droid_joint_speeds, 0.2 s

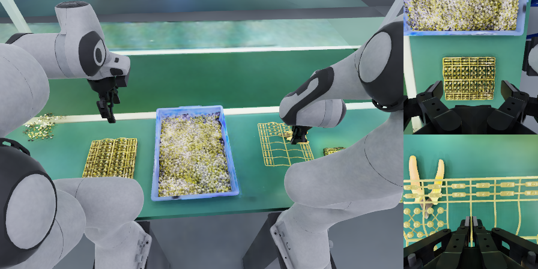R joints -8 -12 -5 -168 -2 156 39, 324 -371 100, 0 0 -100, -100 9 0, 3. L joints -1 -40 1 -153 1 112 44, 328 300 311, -2 0 -100, -100 -1 2, 85. Camera -236 50 858, 63 -4 -77, -7 -100 0

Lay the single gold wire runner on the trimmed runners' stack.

[-0.25, -0.11, -0.24, -0.09, -0.16, -0.02, -0.33, 1.00, 0.00, 0.00, 0.00, 0.00, 0.00, 0.00, 0.00, 0.00]
